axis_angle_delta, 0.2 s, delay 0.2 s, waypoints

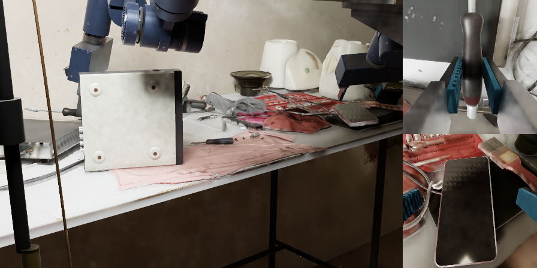R 332 -335 85, 60 -44 -67, -54 -84 7, 91. L 601 311 90, 22 12 -97, 69 -72 6, 19. Camera -616 924 394, 76 -60 -26, -62 -79 0

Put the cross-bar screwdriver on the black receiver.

right position: 0.0 0.0 0.0; rotation: -0.34 0.94 -0.02 0.3; gripper: 9.2
left position: 3.5 7.0 1.3; rotation: -0.13 -0.94 -0.32 1.9; gripper: 0.0
